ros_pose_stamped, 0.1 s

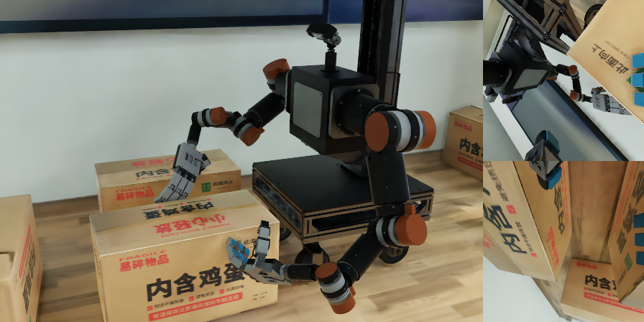R 582 -168 348, 49 -62 -62, -73 -68 10, 139, tips -102 -34 150, -160 -196 130, -133 -216 127, -106 -237 122. L 429 363 374, -46 -67 58, 9 -68 -73, 141, tips -104 36 147, -156 203 128, -123 216 129, -94 233 128. Camera 938 1619 1111, -32 -88 -34, -94 34 0
right_pose: {position: {x: 0.5821, y: -0.1679, z: 0.3485}, orientation: {x: 0.833, y: -0.339, z: 0.382, w: 0.215}}
right_gripper: {position: 0.1390}
right_thumb: {thumb_x: -0.1017, thumb_y: -0.0338, thumb_z: 0.1496}
right_index: {index_x: -0.1602, index_y: -0.1958, index_z: 0.1305}
right_middle: {middle_x: -0.1328, middle_y: -0.2163, middle_z: 0.1266}
right_ring: {ring_x: -0.1056, ring_y: -0.2374, ring_z: 0.1224}
left_pose: {position: {x: 0.4292, y: 0.3629, z: 0.3741}, orientation: {x: -0.237, y: -0.394, z: 0.886, w: 0.055}}
left_gripper: {position: 0.1413}
left_thumb: {thumb_x: -0.1040, thumb_y: 0.0356, thumb_z: 0.1470}
left_index: {index_x: -0.1555, index_y: 0.2025, index_z: 0.1285}
left_middle: {middle_x: -0.1235, middle_y: 0.2161, middle_z: 0.1295}
left_ring: {ring_x: -0.0937, ring_y: 0.2330, ring_z: 0.1276}

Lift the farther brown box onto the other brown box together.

right_pose: {position: {x: 0.5816, y: -0.1670, z: 0.3484}, orientation: {x: 0.833, y: -0.339, z: 0.381, w: 0.215}}
right_gripper: {position: 0.1420}
right_thumb: {thumb_x: -0.1017, thumb_y: -0.0342, thumb_z: 0.1495}
right_index: {index_x: -0.1585, index_y: -0.1935, index_z: 0.1320}
right_middle: {middle_x: -0.1335, middle_y: -0.2172, middle_z: 0.1260}
right_ring: {ring_x: -0.1057, ring_y: -0.2374, ring_z: 0.1224}
left_pose: {position: {x: 0.4202, y: 0.3560, z: 0.3705}, orientation: {x: -0.233, y: -0.384, z: 0.891, w: 0.064}}
left_gripper: {position: 0.1445}
left_thumb: {thumb_x: -0.1045, thumb_y: 0.0355, thumb_z: 0.1470}
left_index: {index_x: -0.1551, index_y: 0.2019, index_z: 0.1289}
left_middle: {middle_x: -0.1229, middle_y: 0.2152, middle_z: 0.1301}
left_ring: {ring_x: -0.0940, ring_y: 0.2335, ring_z: 0.1274}
